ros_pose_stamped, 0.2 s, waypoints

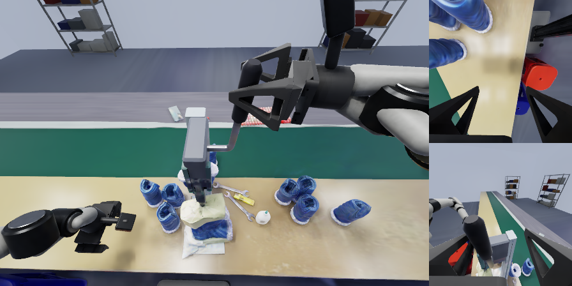R 413 -197 608, 26 96 -5, 97 -26 0, 90. L 297 179 164, -1 -2 -100, -100 -1 1, 89. Camera 172 -161 739, 65 3 -76, 2 -100 -2
right_pose: {position: {x: 0.4128, y: -0.1971, z: 0.6079}, orientation: {x: -0.575, y: -0.440, z: -0.547, w: 0.420}}
right_gripper: {position: 0.0900}
left_pose: {position: {x: 0.2968, y: 0.1789, z: 0.1641}, orientation: {x: 0.710, y: -0.705, z: 0.002, w: 0.011}}
left_gripper: {position: 0.0893}

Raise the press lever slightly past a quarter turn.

right_pose: {position: {x: 0.4217, y: -0.1987, z: 0.6140}, orientation: {x: -0.575, y: -0.430, z: -0.558, w: 0.416}}
right_gripper: {position: 0.0890}
